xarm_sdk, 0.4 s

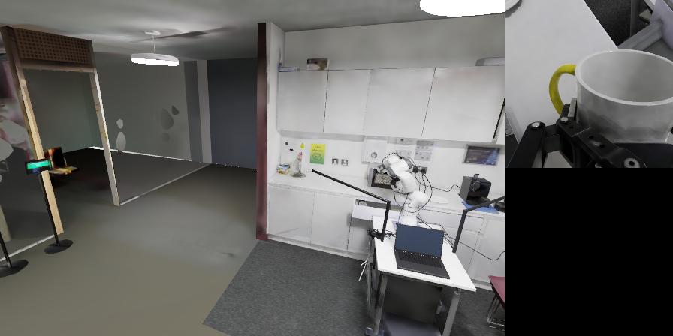R 382 67 139, -6 -49 -87, -82 53 -24, 83. Camera -2589 581 1160, 88 36 -30, 37 -93 0
arm.set_servo_cartesian([382.3, 67.0, 138.7, -164.9, -25.5, -129.4])
arm.set_gripper_position(802)

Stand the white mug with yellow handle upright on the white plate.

arm.set_servo_cartesian([375.3, -8.6, 140.0, -163.0, -38.3, -122.6])
arm.set_gripper_position(413)
